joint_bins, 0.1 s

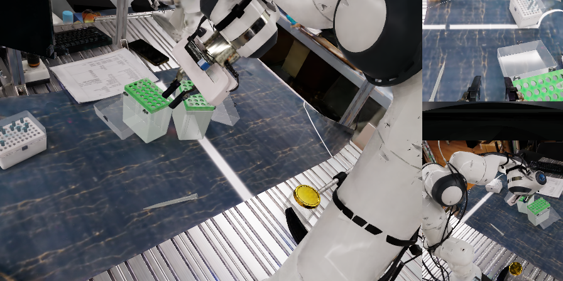R joints 15 6 -27 -130 50 118 -88, 514 23 205, 6 64 -77, 100 -4 5, 31. Camera -51 442 774, 49 -53 -69, -55 -80 23

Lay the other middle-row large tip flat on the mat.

128 136 129 139 128 126 131 98
